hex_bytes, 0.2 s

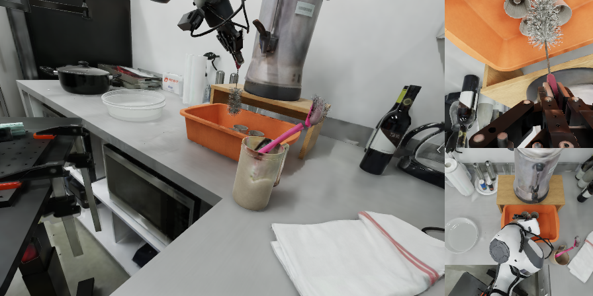R 53 4 659, 57 77 27, -40 -2 92, 9. Camera 299, 6 42 91, 99 -14 0

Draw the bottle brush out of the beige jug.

82E83A8447DB8027E7FF4
